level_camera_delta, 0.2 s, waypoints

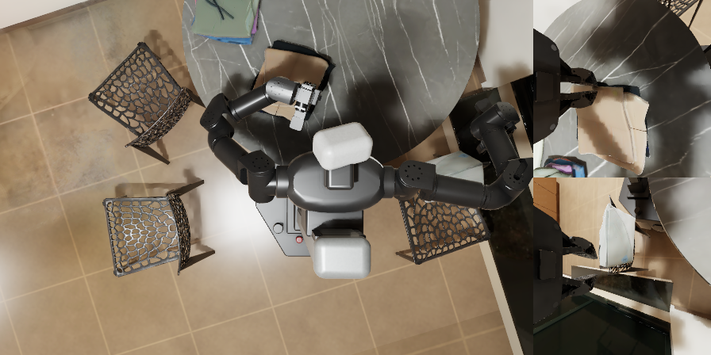R 840 1885 79, 21 92 -34, 91 -6 40, 37. L 144 1859 303, 18 96 19, -93 11 35, 10. Camera 2004, -2 100 -2, 100 2 0

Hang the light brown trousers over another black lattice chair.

R500500500500500500501 L472447516501499500490
